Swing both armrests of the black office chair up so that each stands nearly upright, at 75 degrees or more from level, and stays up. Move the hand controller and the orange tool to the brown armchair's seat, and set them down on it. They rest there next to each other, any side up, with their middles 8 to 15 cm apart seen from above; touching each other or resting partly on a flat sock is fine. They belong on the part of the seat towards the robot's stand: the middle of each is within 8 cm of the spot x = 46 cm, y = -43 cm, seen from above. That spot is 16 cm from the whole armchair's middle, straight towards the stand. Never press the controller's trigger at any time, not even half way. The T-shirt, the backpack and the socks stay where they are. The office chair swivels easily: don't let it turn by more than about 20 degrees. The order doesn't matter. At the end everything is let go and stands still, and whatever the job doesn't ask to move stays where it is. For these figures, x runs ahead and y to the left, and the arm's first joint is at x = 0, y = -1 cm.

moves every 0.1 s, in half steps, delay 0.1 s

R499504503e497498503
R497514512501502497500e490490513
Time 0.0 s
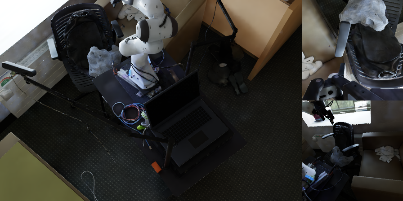C563 R451883621472595510416480449088e511800504

R495532528502506495500e478480529
R491552545505510491500e463468551
R489574559505514487500e448458571
R486596567506516484500e433452592
R488614573507518482500e420450611
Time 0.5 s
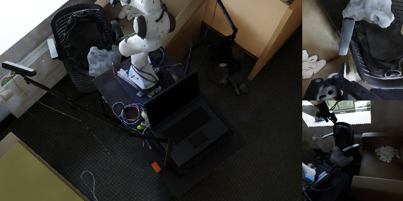C563 R450890627475596513414484452088e507797511

R488632573507518482500e408454629
R490644568508516479500e400462641
R491654560509514481500e394474653
R491662550508512483500e391488661
R491664534507512486500e391504665
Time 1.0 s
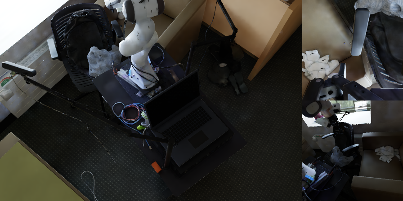C563 R446917638486597521408496461088e490790535

R489664520508510488500e394520664
R487660506508508492500e401534658
R487654490505506496500e408546651
R487642480504506500500e419556640
R485626471503504501500e427560623
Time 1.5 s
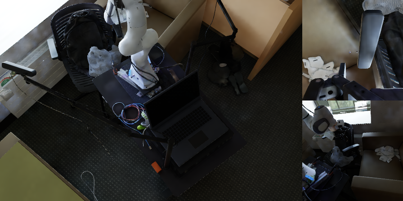C563 R445945638492596526407502464088e473794561

R486608467503506503500e439560605
R491588469502506504500e450556587
R493566475502506506500e465546565
R497542484502504504500e478532544
R496522491e489518524
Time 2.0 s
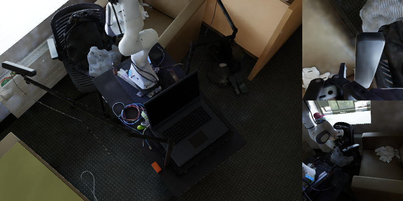C563 R443961632492596527406502465088e464803576

R495506498
R493498503
R493496505
R493496505
R495496504
R495496504
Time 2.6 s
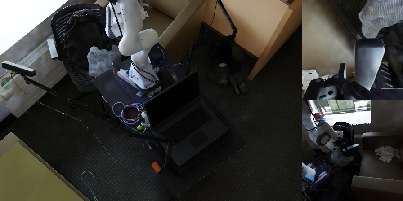C563 R443963631492596527406501466088e462805579

R497498503
hold
hold
hold
hold
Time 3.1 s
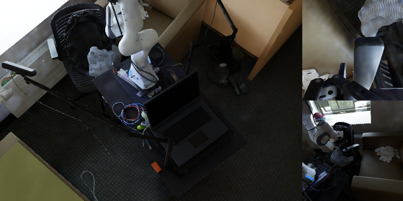C563 R443963632491596528406501466088e462805580

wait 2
R503514497
R505526496
R507536495
R506540493
R503538497
R502534499
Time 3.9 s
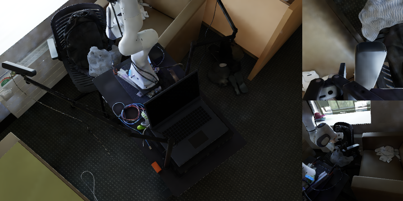C563 R444967631491596528406501467088e461808583

R500530500
R502528499
R500524500
R500520500
R501516502
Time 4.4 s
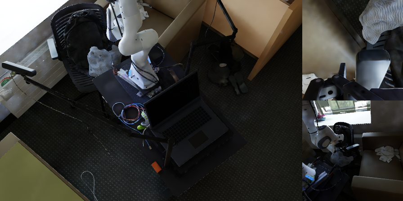C563 R444971630491596527406501467088e460811586

R501512502501498502460
R501510502501498502460
R502508499500500500460
R500508500500500500460
R500506500500500500460
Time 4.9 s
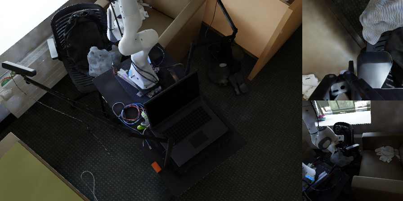C563 R444971631491596528406501466058e460812588

R500506500500500500460
R497506499500500500460
R498506501500500500460
R498506501500500500460
R498504501
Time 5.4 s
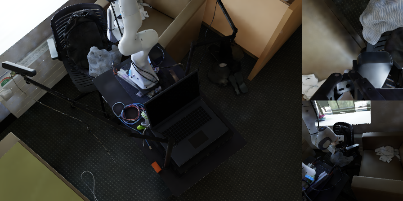C563 R444972630491596528406501466052e460813588

R498504501
hold
hold
hold
hold
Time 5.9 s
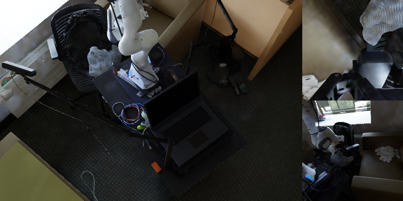C563 R444972630491596528406501466052e460813588

R495480509503500501490
R492460517505500502490
R488442527508500503490
R485424537511500504490
R481408547511500504490
R477396553511500504490
R478394555503500501490
R479396557495500498490
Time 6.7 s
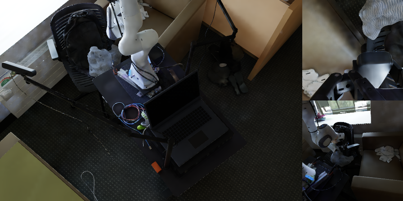C563 R442967635490595529406500466052e462809584

R479400557482500495490
R478402560474500491490
R479406562467500490490
R480410563464500487490
R480418565461500486490
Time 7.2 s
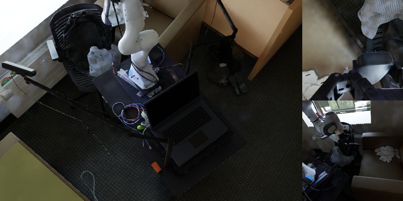C563 R439956643496599512406501466052e467801576

R481426563459500485490
R484436564457500486490
R484442564455498487490
R483450566453498488490
R482452569451496487490
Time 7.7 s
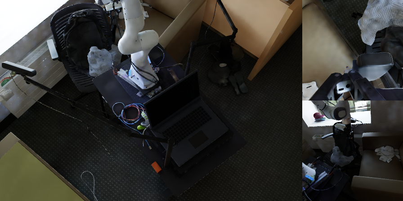C563 R434946655509598483405503468052e466806582

R481458567451496488490
R484464564457496490490
R487468556462496493490
R491472541473496499490
R495474535476496500490
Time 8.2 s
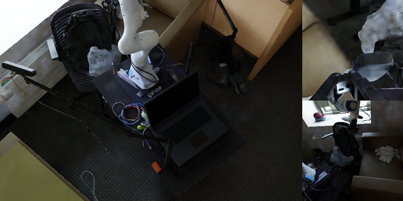C563 R431943664517590460405504468052e461820596

R496476530478496501490
R497476529479496502490
R497478528481496502490
R499478527481496502490
R499478527481496502490
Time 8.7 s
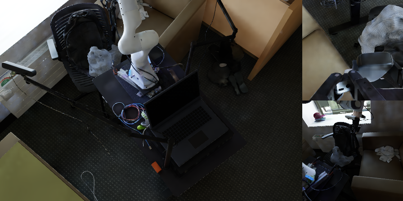C563 R429942668520585452405504468052e458831602

R498478525484496503490
R501478522487496506490
R503478516492496506490
R503478512494496507490
R504478509494496507490
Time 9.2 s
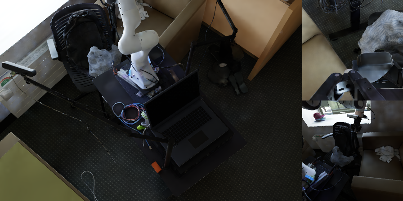C563 R429942670522582447405504468052e457838606

R504478509497496508490
R506478508497496508490
R505478507497496508490
R505478507497496508490
R506480504496496506490
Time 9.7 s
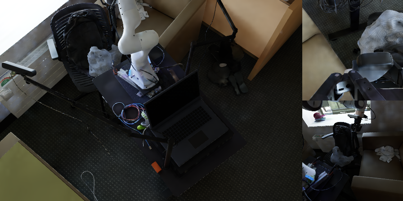C563 R428942671521582446406502467052e457840607

R507480501
R504480500
R504480498
R500480496
R500480496
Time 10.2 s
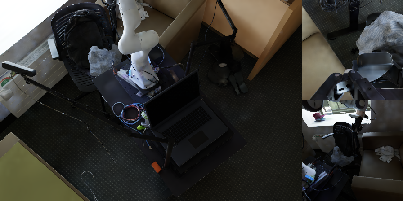C563 R429942671520582446406501467052e458841607

R499480494
R499480494
R499480494
R499480494
R499480494499498498528
R499478494499498498528
R499476494499498498528
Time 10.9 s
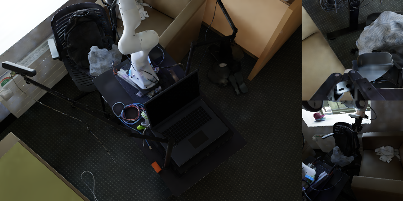C563 R430938671520581445407499465059e458839607

R495502498504502498520
R496506486511506500511
R499496477518506501500
R509502446520508502508
R517514423521508504508
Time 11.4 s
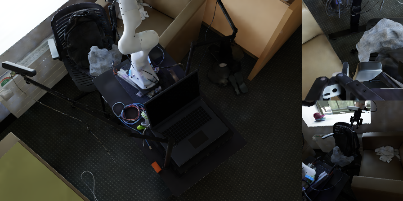C563 R430922672519584449407499463080e460829601

R523532407519508503508
R519554418513508501500
R516566421512508502500
R512572432512508502500
R510572437512508502500
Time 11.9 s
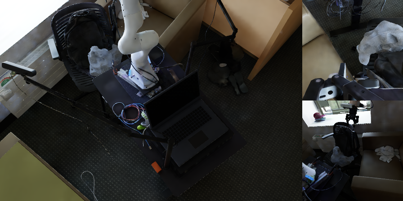C563 R435917661518587455407499463088e464813590

R507570445512508502500
R503566453510508502500
R500566461510508502500
R498566466510508502500
R497566468510508502500
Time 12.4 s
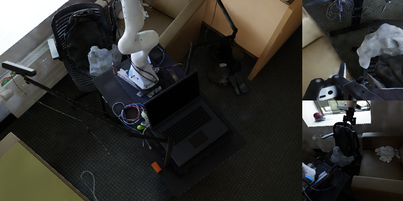C563 R437917655517588457407500462088e466807584

R495566469510508502500
R494566472509508500500
R492566477509508500500
R491566484507508501500
R488566488507508501500
